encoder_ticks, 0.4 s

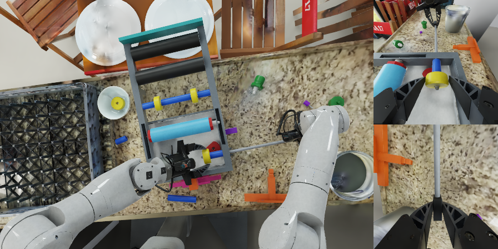R joints -150 57 87 -55 58 -31 70, 430 -481 86, -21 -2 -98, 95 21 -21, 16. L joints 137 93 -122 -110 -126 -15 -10, 360 -152 109, 15 -71 -69, -98 -21 0, 62. Camera 476 -204 1101, 0 12 -99, 1 -99 -12
337,2701,3037,1425,2709,1691,2843,16,3609,3102,662,793,612,1877,1939,62

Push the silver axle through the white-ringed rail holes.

437,2679,2994,1299,2644,1721,2714,0,3490,3118,651,832,749,1948,1766,63
